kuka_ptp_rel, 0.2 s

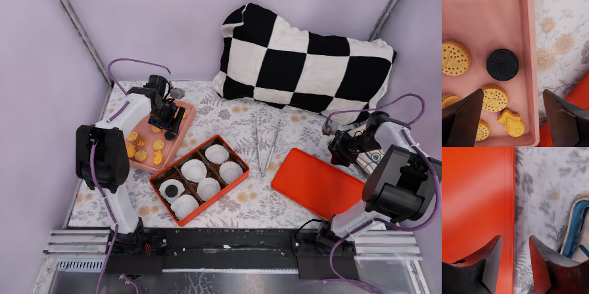R joints -27 95 64 -54 -30 -82, 291 -388 73, 28 42 -86, 84 -54 2, 34. L joints -9 110 87 -45 7 13, 411 230 92, 35 -16 -92, -41 -91 1, 66. Camera -123 11 857, 51 2 -86, 1 -100 -2

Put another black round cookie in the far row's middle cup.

R: GRIP(33.6)
L: PTP_REL {A1 0.10, A2 0.84, A3 0.38, A4 0.46, A5 -0.23, A6 -0.45}
L: GRIP(66.0)
